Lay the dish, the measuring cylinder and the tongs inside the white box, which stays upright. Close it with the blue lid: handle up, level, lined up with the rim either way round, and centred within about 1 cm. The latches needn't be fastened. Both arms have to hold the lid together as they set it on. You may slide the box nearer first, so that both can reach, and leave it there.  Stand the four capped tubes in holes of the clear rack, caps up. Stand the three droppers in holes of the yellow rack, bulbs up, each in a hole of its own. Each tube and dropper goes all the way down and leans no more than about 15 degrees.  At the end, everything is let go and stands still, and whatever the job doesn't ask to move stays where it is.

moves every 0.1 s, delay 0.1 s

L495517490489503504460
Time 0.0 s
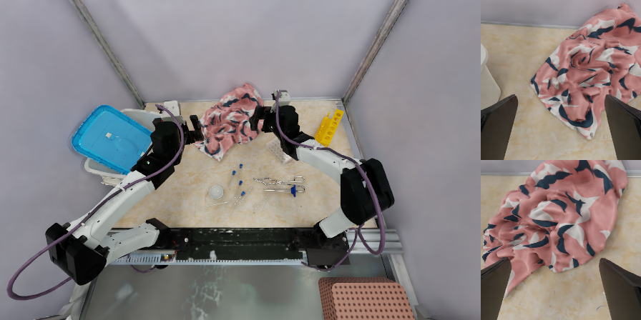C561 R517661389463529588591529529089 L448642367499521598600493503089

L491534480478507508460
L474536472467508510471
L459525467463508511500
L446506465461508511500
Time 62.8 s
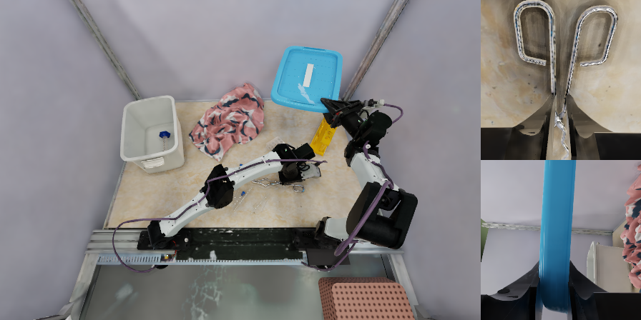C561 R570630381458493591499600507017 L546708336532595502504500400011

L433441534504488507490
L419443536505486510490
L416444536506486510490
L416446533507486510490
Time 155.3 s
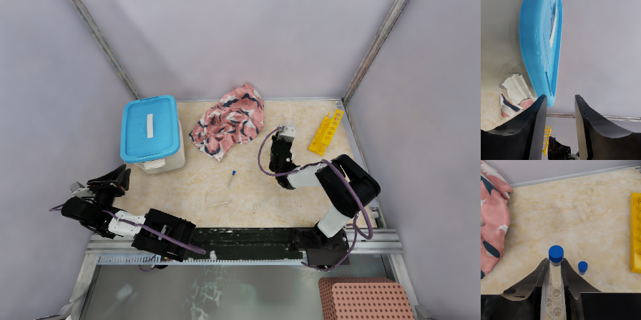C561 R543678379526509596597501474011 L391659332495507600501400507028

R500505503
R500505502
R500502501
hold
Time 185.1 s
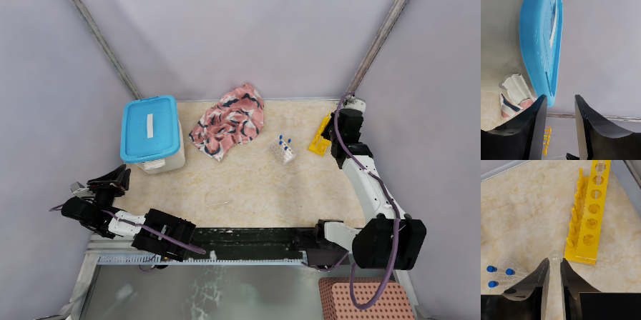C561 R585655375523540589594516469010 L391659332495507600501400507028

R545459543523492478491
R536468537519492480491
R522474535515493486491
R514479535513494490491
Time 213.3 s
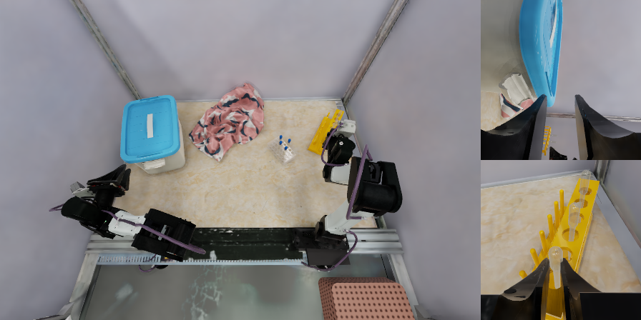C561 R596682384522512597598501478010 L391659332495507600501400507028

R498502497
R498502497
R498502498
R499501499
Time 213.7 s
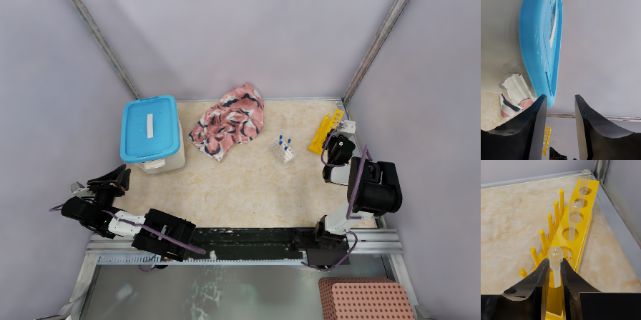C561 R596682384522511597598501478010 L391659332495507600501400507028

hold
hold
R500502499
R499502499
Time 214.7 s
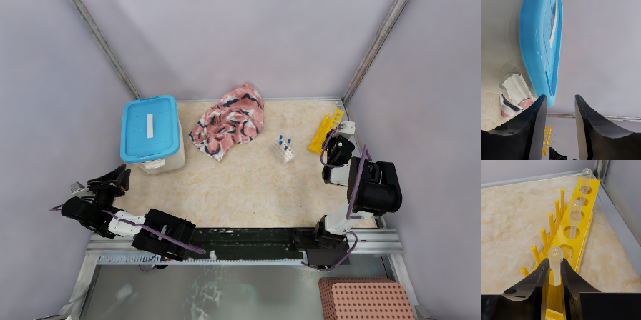C561 R596682384522511597598501478011 L391659332495507600501400507028

R501500500500500500519
hold
hold
hold
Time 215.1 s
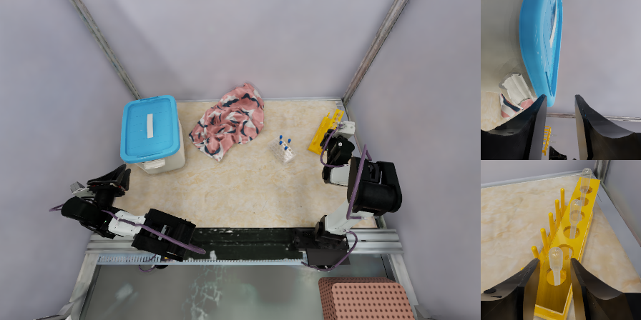C561 R596682384522511597598501478030 L391659332495507600501400507028

hold
R500499497
R499498493
R496498483499500500500
R494496474498500500500
R492488466497500500500
R491485462496500501500
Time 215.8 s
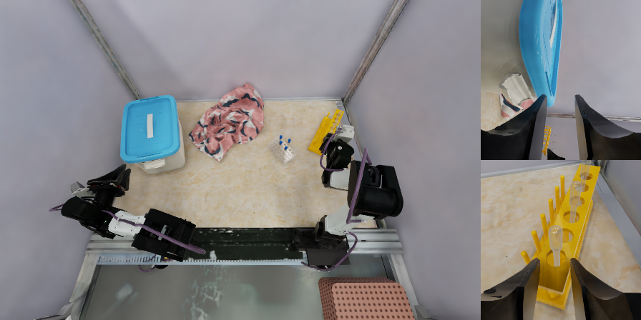C561 R595684378522514597598501478030 L391659332495507600501400507028

R491482461496500501500
R491484461495500501500
R491484464496500501500
R492484467497500501500
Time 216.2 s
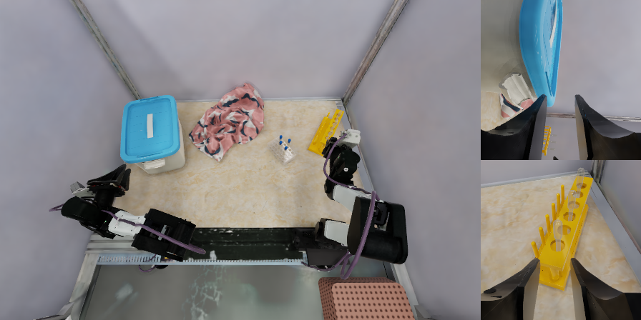C561 R592673368522509597598501478030 L391659332495507600501400507028

R493491472496500501500
R493499476494500501500
R495508482492500502500
R495513486492500502500
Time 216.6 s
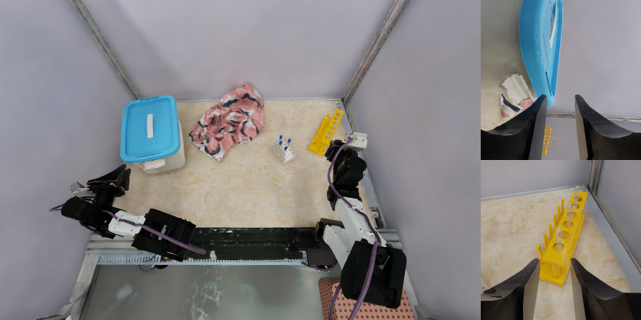C561 R591664360522504598598501478030 L391659332495507600501400507028

R497514491493500502500
R498512494494501501500
R498510496495500501500
R498509496496500501500
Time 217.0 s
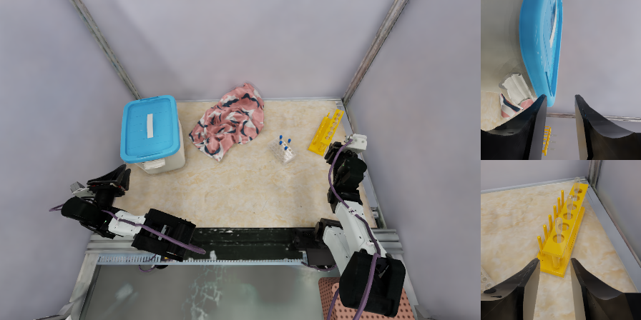C561 R590665358522508597598501478030 L391659332495507600501400507028

R499506497497500501500
R499505497
R499504497
R499503498
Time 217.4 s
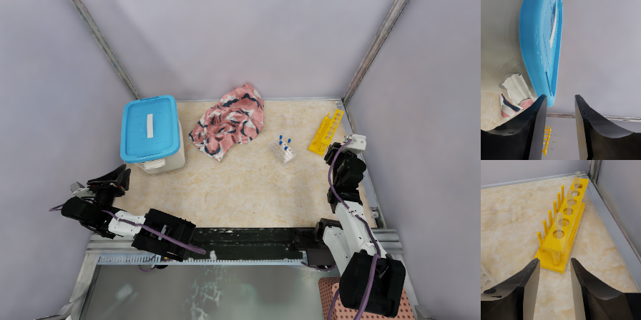C561 R590666358522510597598501478030 L391659332495507600501400507028

R499502499
hold
hold
hold
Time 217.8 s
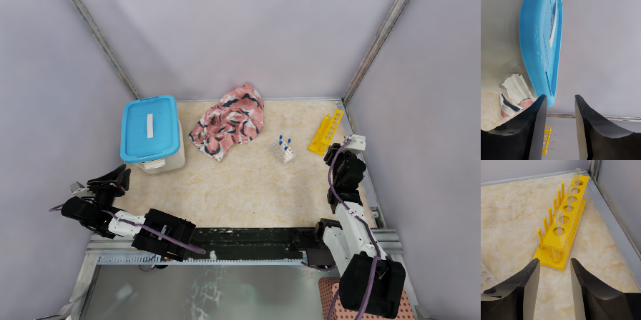C561 R590667357522511597598501478030 L391659332495507600501400507028

hold
hold
hold
hold
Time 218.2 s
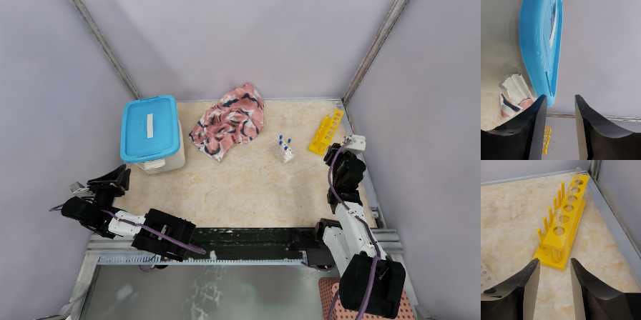C561 R590667357522511597598501478030 L391659332495507600501400507028

hold
hold
hold
hold
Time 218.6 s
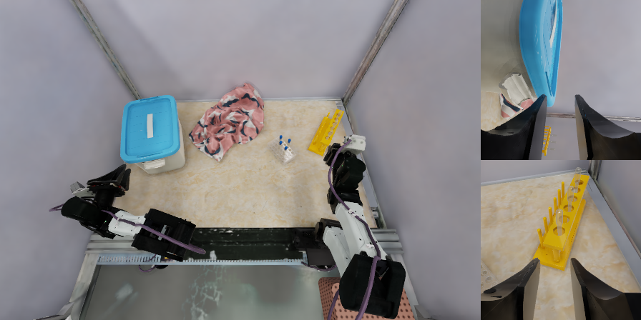C561 R590667357522511597598501478030 L391659332495507600501400507028

hold
hold
hold
hold
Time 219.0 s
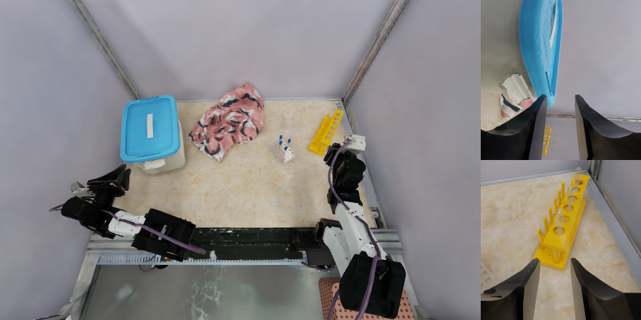C561 R590667357522511597598501478030 L391659332495507600501400507028

done
